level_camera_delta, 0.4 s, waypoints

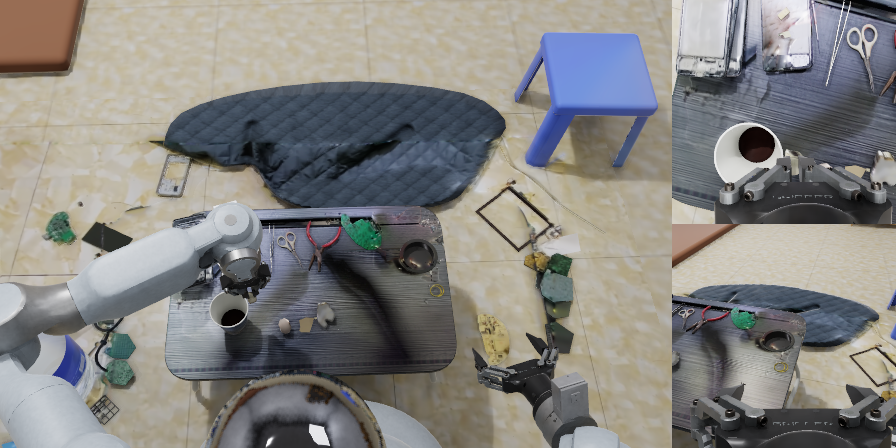R 299 1092 348, -23 59 77, 96 0 29, 102. L -165 1169 467, -1 100 5, 96 0 29, 9. Camera 1542, 0 88 47, 100 0 0

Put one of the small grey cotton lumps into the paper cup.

L452504484503509501491
